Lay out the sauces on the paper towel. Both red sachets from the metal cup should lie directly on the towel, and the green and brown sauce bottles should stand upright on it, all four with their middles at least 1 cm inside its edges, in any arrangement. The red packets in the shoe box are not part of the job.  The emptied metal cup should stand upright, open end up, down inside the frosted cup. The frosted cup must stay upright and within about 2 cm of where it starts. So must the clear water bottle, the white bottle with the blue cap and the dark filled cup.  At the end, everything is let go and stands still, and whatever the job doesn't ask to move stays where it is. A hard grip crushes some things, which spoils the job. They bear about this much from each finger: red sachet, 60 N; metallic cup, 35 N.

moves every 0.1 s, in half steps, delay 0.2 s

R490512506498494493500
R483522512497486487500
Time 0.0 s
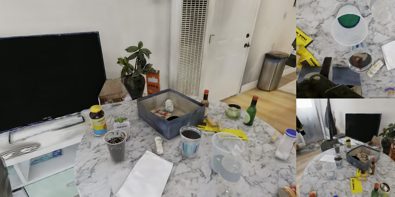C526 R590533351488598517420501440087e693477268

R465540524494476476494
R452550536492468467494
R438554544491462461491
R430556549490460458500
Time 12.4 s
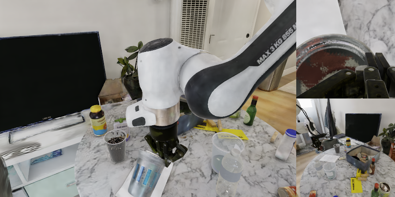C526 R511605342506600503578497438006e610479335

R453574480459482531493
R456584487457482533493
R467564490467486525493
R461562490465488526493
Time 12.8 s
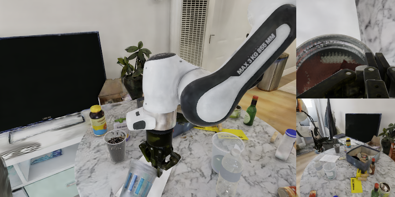C526 R505617341494598484584496445006e608488345

R453560489462488530493
R456542487469490525493
R455544491469490527493
R454542493469490527493
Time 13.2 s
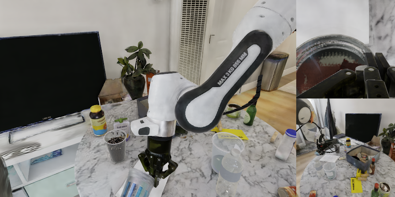C526 R502628341487594468587496451006e608499357

R459528490473492524493
R465516493473496524493
R470502495474500522493
R474490496476500521493
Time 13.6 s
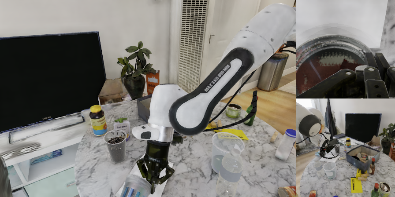C526 R500635341482588457589496455006e609509364

R480484497479500519493
R484480496479500519493
R487478495479500518493
R489478495479500518493
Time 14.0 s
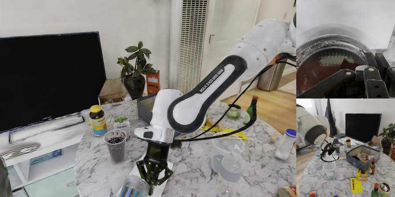C526 R498636342475581447589498455006e612517371

R491478496480500516493
R491478496478500515493
R491476494478500515493
R485474486482500514493
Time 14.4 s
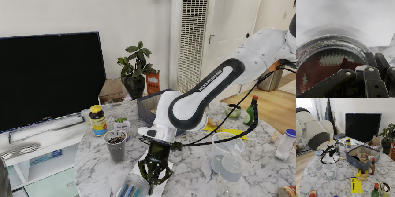C526 R499637342471576441589498454006e615522374

R481474479485498513493
R478472474489498512493
R479472476491498510493
R482472479494500509493
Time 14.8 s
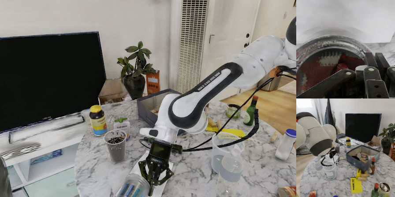C526 R498637340469570436589498454006e617526376

R484472482494500507493
R482472481496500507493
R482472481496500509493
R483474486496500507493
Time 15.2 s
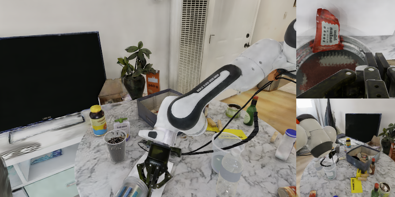C526 R496636337468568434589497454006e617528377

R486476490498500508493
R487476495498500508493
R486476497501500506493
R488476497501500506493
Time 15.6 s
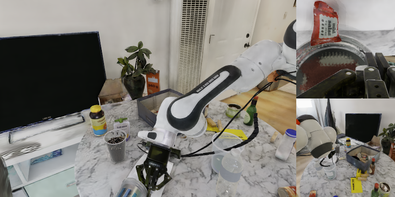C526 R496636336468567433589497455006e617529377

R488476497501500506493
R490480498
R496486501
R499492504
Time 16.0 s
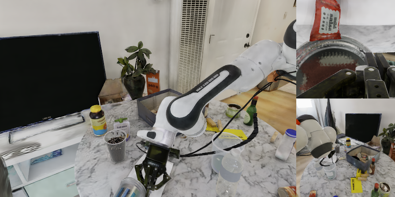C526 R494634335467566432589499455006e617529377

R503498505
R506500501
R504500499
R505500497
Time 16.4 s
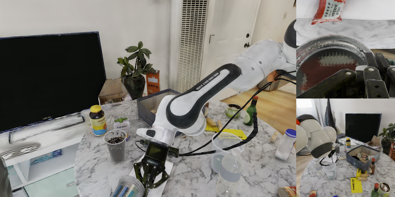C526 R494633336466566433589500455006e617529377

R505500495
R505500497
hold
hold
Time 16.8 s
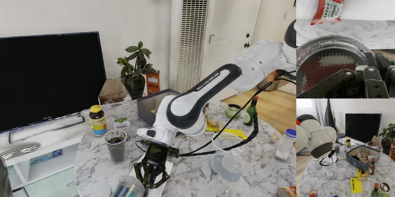C526 R494633335466566433589500454006e617529377

hold
hold
hold
hold
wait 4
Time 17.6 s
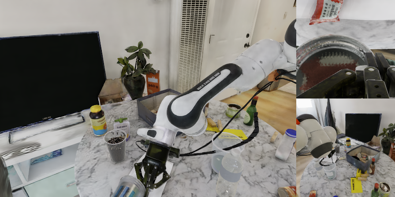C526 R494633335466566433589500455006e617528377

hold
R514498512498492500493
R527494525498484500493
R546492540496474501493
R555490555496468501493
R557494561493466502493
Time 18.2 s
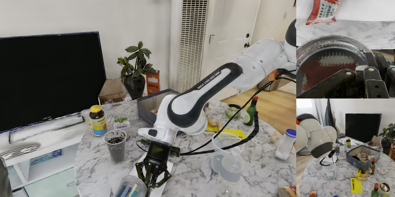C526 R498632337469565431591500460006e619528378

R555498563491464502493
R535502544493474502493
R527512540491476502493
R525522533491476502493
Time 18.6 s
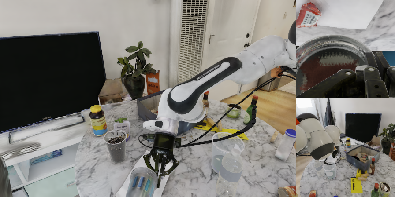C526 R507630346480563425597500474006e622528379

R525530533489476502493
R516534527494484501493
R509536523489488502493
R504536516483490502493
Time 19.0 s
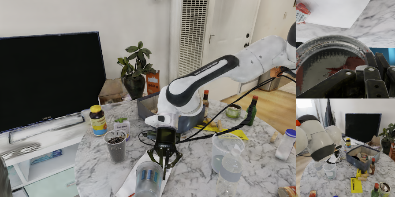C526 R511629350486559420599500483006e622531380

R502536511481492502493
R496536509479494501493
R492530498479498501493
R490524489479498501493
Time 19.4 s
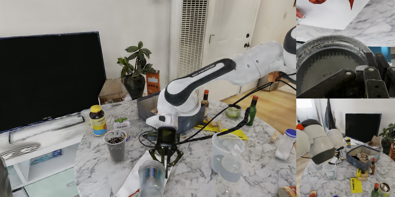C526 R513631351489554416599500487006e622535380

R490520489483500502493
R491516487485498501493
R491514485487500501493e478524488
R492512484489500502493e478518488
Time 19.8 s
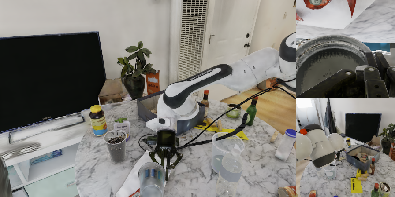C526 R512632349489547413599500487006e620540379

R495516486492498500493
R501520496
R502520500
R503520505
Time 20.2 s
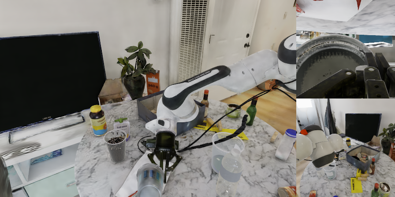C526 R511631347488544411599501487006e619541379

R505520505
R505520505
R503516503
R500512500
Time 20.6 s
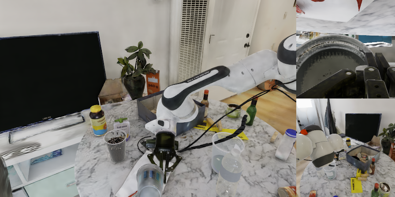C526 R512632348489544411599500488006e618541378

R499508498
R499504498
hold
hold
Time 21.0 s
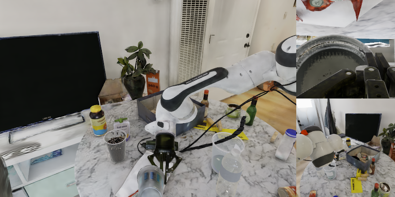C526 R511633347489544411599500488006e617542378

hold
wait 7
R500488498509504496493
R501480496518506494493
R502468492533512490493
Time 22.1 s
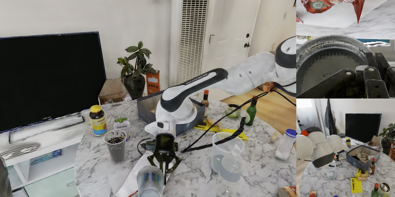C526 R511633347489544411599500487006e618540378

R507456489545514484493
R517448488554516480493
R528446488559516477493
R537448491562518474493
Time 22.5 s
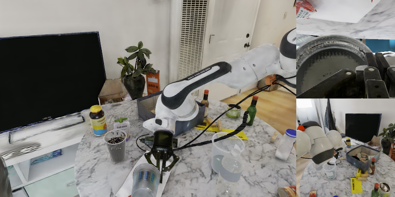C526 R507627346484557420598499480006e619528377

R540452495561520472493
R543454500561522472493
R541456508561524472494
R539456516561526472493
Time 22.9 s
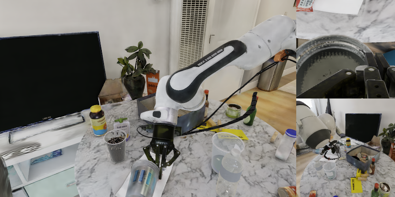C526 R507619343484574434596495471006e620511373

R536454519561526472494
R533450525559528471493
R532446528557530471494
R531444532555532470494
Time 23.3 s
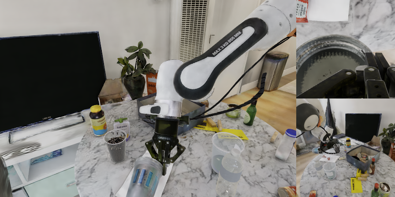C526 R511612343490589454591489459006e619494361

R531442534552534472493
R535442535549536469494
R536442538544536470494
R536442540543538469494
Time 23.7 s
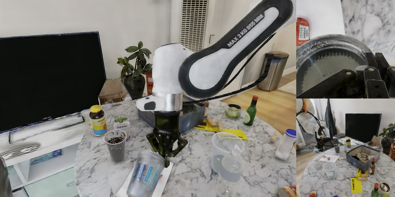C526 R513605345499597476582486444006e617482348

R531442543538540470494
R526442545536542470493
R524444545534542469494
R522446546530544470494
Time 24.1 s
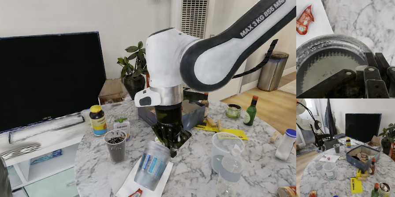C526 R519597348513599491567484428006e616478340

R522448546528544470494
R521452548528544472494
R521454548526544471494
R520460546524546471494
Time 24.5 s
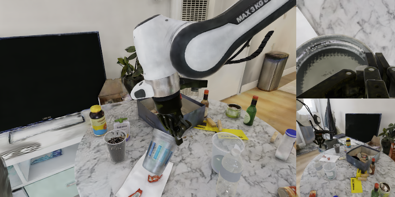C526 R524589353529596497548483414006e614477337

R518466544524546471494
R518472544522548470494
R521474542520548470494
R523476541518548469494
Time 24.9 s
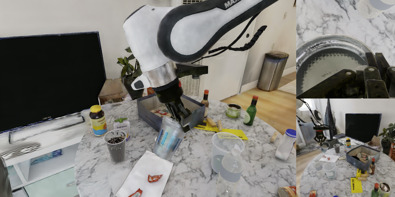C526 R530582358543590497525485404006e611479337

R526478537517548471494
R529480532515550473494
R533482527513550472494
R540484522509552473494
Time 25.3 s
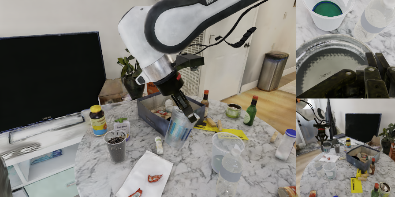C526 R538576364557582491498491400006e608483339

R543488519507554473494
R550492516504554474494
R556496514502556476494
R565500512499556477494
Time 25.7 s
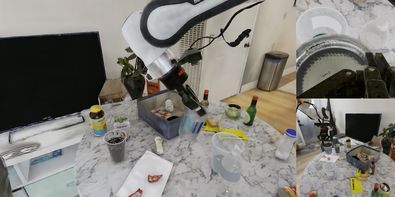C526 R546573366564574479476494403006e607486342

R571502511497556477494
R577506506497556477494
R578510503497552479494
R560508498500540484494
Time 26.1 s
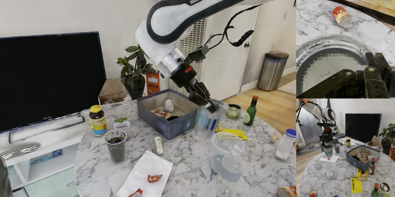C526 R556572368563566460451494413006e610487346

R555508495502534484494
R549508493503530486494
R546506491503526486494
R541506494505524489494e519478490
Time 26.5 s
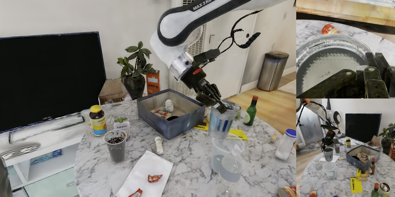C526 R564575368559560446436495423006e613486350

R530512495506518491494
R522516495508514494494
R514520495508510494494
R510524494510508494494
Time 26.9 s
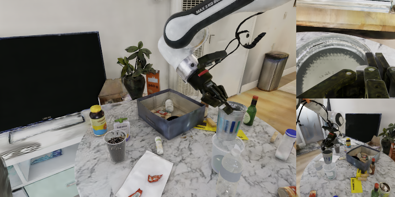C526 R569576368557556440430496429006e615486351

R507526496509508496494
R505524497509508496494
R502520499509508496494
R502516500511506498494
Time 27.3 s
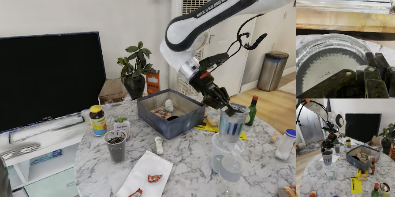C526 R570577368557555439429496430006e615485351

R500514500511506498494
R500514500509506498494
R500512500509506498494
R502508500509504498494
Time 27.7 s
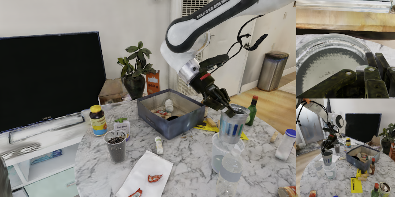C526 R569579368557556439428497431005e615485351

R502504499507502498494
hold
hold
hold
